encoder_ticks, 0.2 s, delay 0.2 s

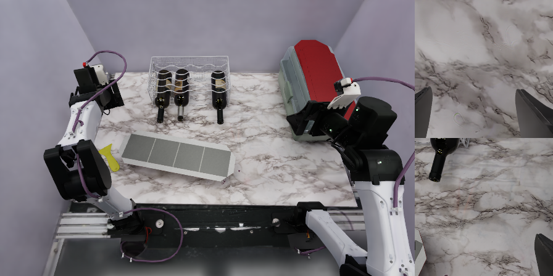R joints 0 47 66 -40 -16 7, 259 -252 328, 89 28 -35, 21 -95 -22, 87. L joints 15 96 78 -23 3 -3, 444 421 173, 74 15 -66, 25 -97 6, 62. Camera -110 43 852, 49 -1 -87, -1 -100 0
2046,2584,2804,1593,1869,2133,87,2221,3139,2938,1784,2087,2019,62

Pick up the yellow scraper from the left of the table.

2046,2584,2804,1593,1869,2133,87,2230,3208,2939,1885,2058,2036,61
